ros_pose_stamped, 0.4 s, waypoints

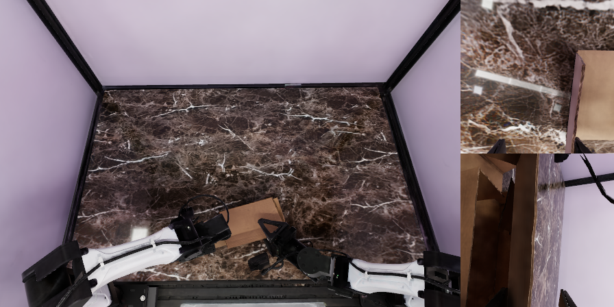R 180 -30 107, 65 69 -32, 37 8 92, 42. L 139 161 38, 8 2 -100, 29 -96 1, 49. Camera 40 58 908, 42 0 -91, -1 -100 -1
right_pose: {position: {x: 0.1801, y: -0.0296, z: 0.1067}, orientation: {x: 0.378, y: 0.720, z: 0.561, w: 0.155}}
right_gripper: {position: 0.0417}
left_pose: {position: {x: 0.1389, y: 0.1608, z: 0.0376}, orientation: {x: -0.988, y: -0.147, z: -0.039, w: 0.002}}
left_gripper: {position: 0.0492}

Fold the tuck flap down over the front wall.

right_pose: {position: {x: 0.1787, y: -0.0313, z: 0.1005}, orientation: {x: 0.378, y: 0.724, z: 0.556, w: 0.156}}
right_gripper: {position: 0.0425}
left_pose: {position: {x: 0.1475, y: 0.1783, z: 0.0448}, orientation: {x: -0.984, y: -0.140, z: -0.076, w: -0.074}}
left_gripper: {position: 0.0495}
